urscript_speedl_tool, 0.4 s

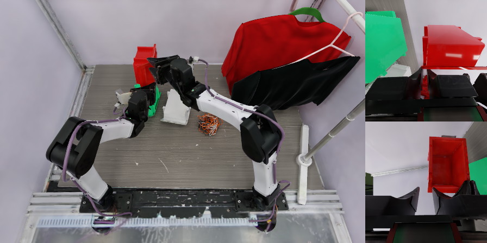R -127 567 581, -51 14 85, 0 99 -16, 37. L -141 691 575, -4 20 98, 2 -98 21, 9. Camera 854, -1 87 49, 100 1 0

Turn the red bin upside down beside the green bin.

speedl(in_tool([0.000, -0.002, -0.135, -0.03, -0.02, -0.06]), a=5) # right
rq_move(148) # right
speedl(in_tool([0.009, 0.000, 0.004, 0.00, 0.01, -0.01]), a=5) # left
rq_move(255) # left
